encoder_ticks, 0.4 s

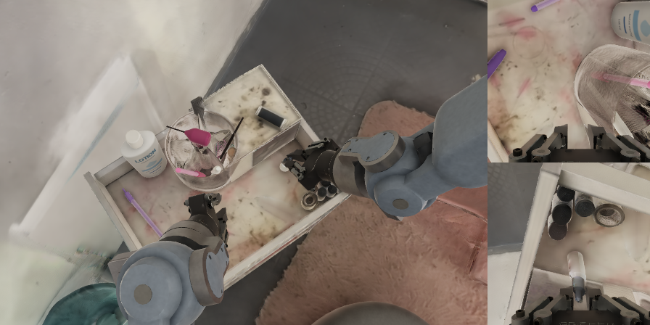R joints -152 -61 65 96 -55 -12 -29, 503 -147 64, 51 13 -85, -26 97 0, 14. L joints 33 -67 11 -92 -139 -14 -68, 503 6 122, 27 -41 -87, 86 -30 41, 23. Camera 366 63 876, 22 -17 -96, -61 -79 0
323,1353,2784,3143,1424,1915,1716,14,2419,1288,2172,1006,471,1890,1269,23

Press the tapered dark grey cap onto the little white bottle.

324,1336,2759,3142,1443,1906,1725,0,2395,1329,2254,981,571,1965,1285,22
